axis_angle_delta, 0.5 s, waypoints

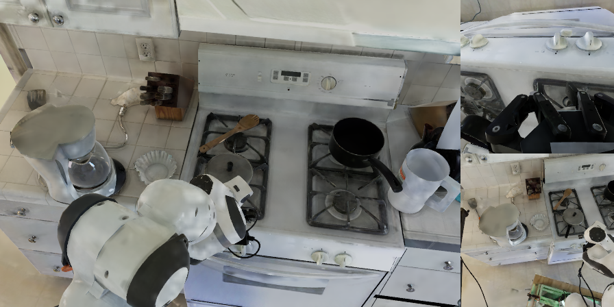R 472 0 83, 39 -15 -91, -29 91 -28, 43. Camera -83 -271 1201, 53 30 -79, 51 -86 1

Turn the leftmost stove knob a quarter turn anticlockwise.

position: -6.8 1.6 -6.0; rotation: 0.91 0.27 0.31 11.5; gripper: 4.3
